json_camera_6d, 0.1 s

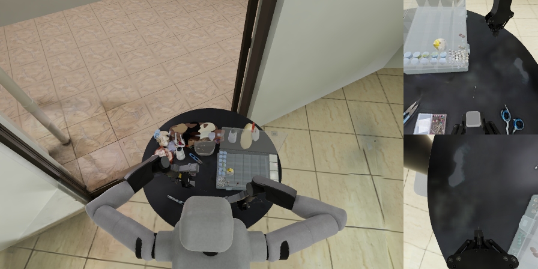R 196 386 1260, -18 56 81, -24 -82 52, 0. L -56 273 1308, 56 49 67, -9 84 -54, 29. Camera 1327, -1 -53 -85
{"right": {"position": [0.196, 0.386, 1.260], "rotation": [-0.954, 0.100, -0.281, -0.238, -0.822, 0.517], "gripper": 0.000}, "left": {"position": [-0.056, 0.273, 1.308], "rotation": [0.822, -0.241, -0.516, -0.094, 0.837, -0.539], "gripper": 0.029}}

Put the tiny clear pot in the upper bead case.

{"right": {"position": [0.196, 0.386, 1.260], "rotation": [-0.954, 0.100, -0.281, -0.238, -0.823, 0.515], "gripper": 0.000}, "left": {"position": [-0.020, 0.255, 1.295], "rotation": [0.818, -0.253, -0.516, -0.075, 0.843, -0.533], "gripper": 0.022}}
